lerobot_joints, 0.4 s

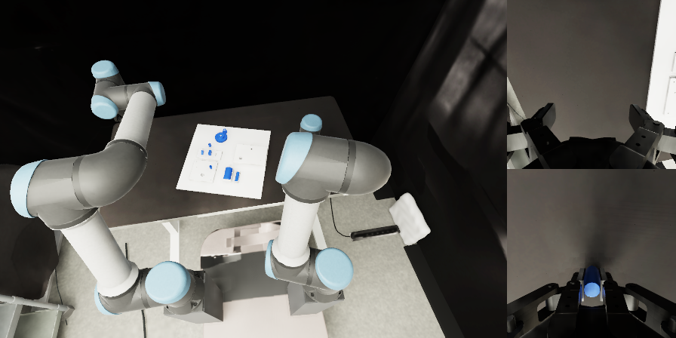R joints -197 -74 124 -140 -90 -4, 488 -256 34, 0 0 -100, -22 -98 0, 15. L joints -175 -68 84 -105 -90 17, 620 438 217, 0 0 -100, -21 -98 0, 84. Camera -170 -14 1076, 53 -2 -85, -7 -100 -2
{"right_j1.pos": -196.6, "right_j2.pos": -73.8, "right_j3.pos": 124.0, "right_j4.pos": -140.1, "right_j5.pos": -90.0, "right_j6.pos": -4.1, "right_grip.pos": 18, "left_j1.pos": -175.3, "left_j2.pos": -68.3, "left_j3.pos": 83.9, "left_j4.pos": -105.3, "left_j5.pos": -89.9, "left_j6.pos": 17.0, "left_grip.pos": 99}

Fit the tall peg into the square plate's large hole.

{"right_j1.pos": -194.6, "right_j2.pos": -80.0, "right_j3.pos": 120.8, "right_j4.pos": -130.4, "right_j5.pos": -89.9, "right_j6.pos": -5.4, "right_grip.pos": 0, "left_j1.pos": -175.3, "left_j2.pos": -68.3, "left_j3.pos": 83.9, "left_j4.pos": -105.3, "left_j5.pos": -89.9, "left_j6.pos": 17.0, "left_grip.pos": 99}
